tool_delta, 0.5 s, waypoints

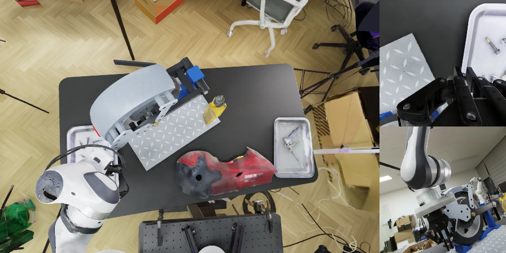R -215 783 -42, 13 99 6, -98 14 -16, 13. Camera 904, 13 98 17, 99 -13 0

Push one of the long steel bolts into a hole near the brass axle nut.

R524432472498490453487
